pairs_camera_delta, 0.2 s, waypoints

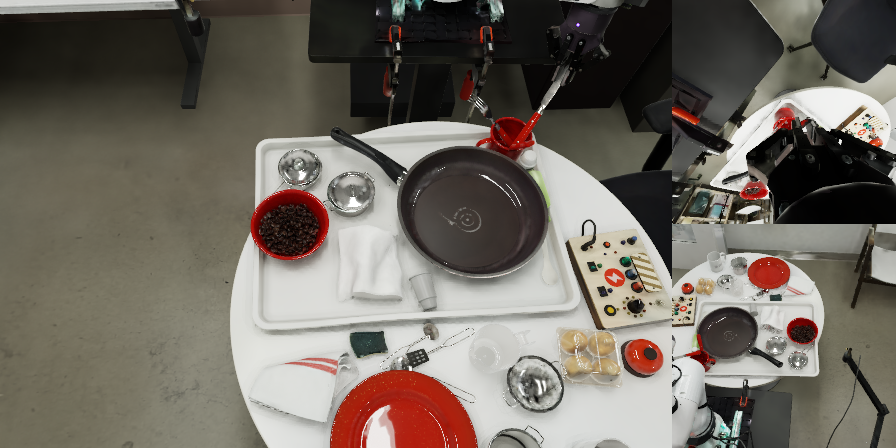R 465 -304 1035, -4 63 78, 68 59 -44, 17. Camera 980, -1 -46 -89

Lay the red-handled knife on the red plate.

position x=+6 y=-32 z=-37 rotation rx=+2.2 ry=+1.3 rz=-0.6 grip=-16
